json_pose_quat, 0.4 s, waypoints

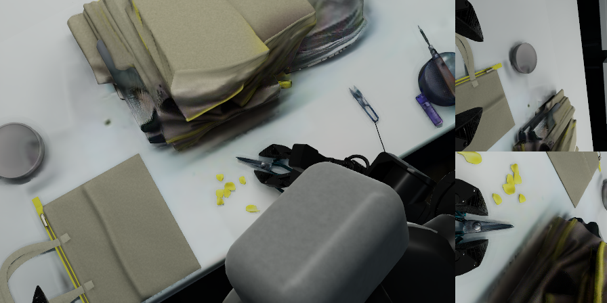R 258 -88 11, 53 49 -69, 68 -73 0, 35. L 270 439 213, 75 -33 -58, -39 -92 2, 92. Camera 160 56 1106, 14 -8 -99, -50 -87 0
{"right": {"position": [0.258, -0.088, 0.011], "rotation": [0.144, -0.854, -0.338, -0.367], "gripper": 0.035}, "left": {"position": [0.270, 0.439, 0.213], "rotation": [0.101, 0.872, -0.171, 0.448], "gripper": 0.092}}

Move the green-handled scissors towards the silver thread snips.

{"right": {"position": [0.257, -0.090, 0.013], "rotation": [0.144, -0.858, -0.334, -0.364], "gripper": 0.000}}
